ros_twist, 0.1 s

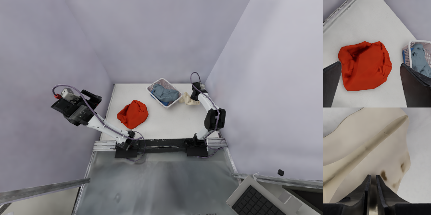R 397 -329 157, 53 -36 -77, -52 -85 4, 8. L 187 430 420, 86 27 -44, 48 -71 52, 87. Camera -177 32 955, 51 -4 -86, -3 -100 3

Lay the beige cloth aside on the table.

right_twist: {linear: {x: -0.158, y: -0.039, z: -0.068}, angular: {x: 0.00, y: 0.00, z: 0.00}}
right_gripper: {position: 0.000}
left_twist: {linear: {x: 0.000, y: 0.000, z: 0.000}, angular: {x: 0.00, y: 0.00, z: 0.00}}
left_gripper: {position: 0.088}
